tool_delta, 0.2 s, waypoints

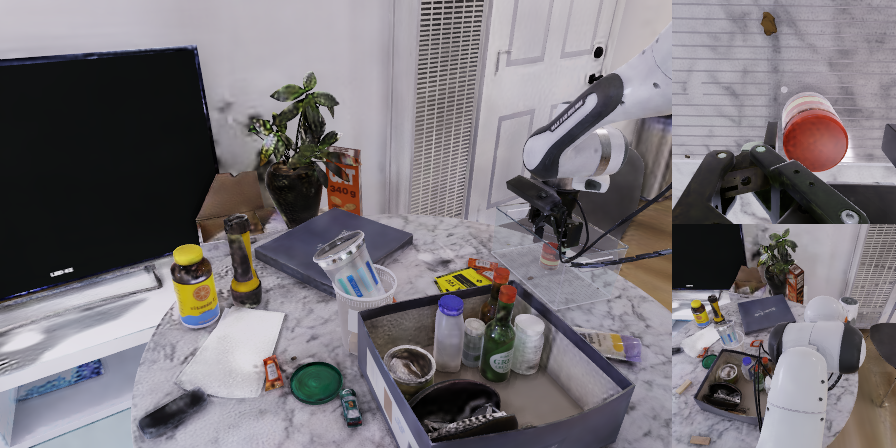R 486 552 928, 0 100 0, -25 0 97, 77. Camera 596, -1 45 89, 100 3 0

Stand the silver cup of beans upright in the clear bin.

R501500482500500500501
